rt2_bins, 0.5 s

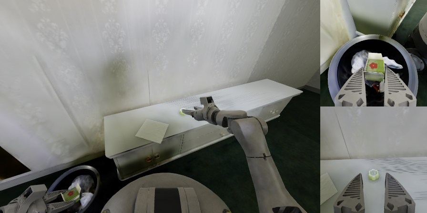R 651 -167 518, 83 31 -47, 35 -94 0, 81. L 252 496 252, 48 -34 -80, -58 -82 0, 69. Base. Camera 41 26 989, 81 0 -59, 0 -100 0

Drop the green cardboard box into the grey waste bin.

0 128 128 128 128 128 128 82 127 128 120 129 129 128 112 128 128 128
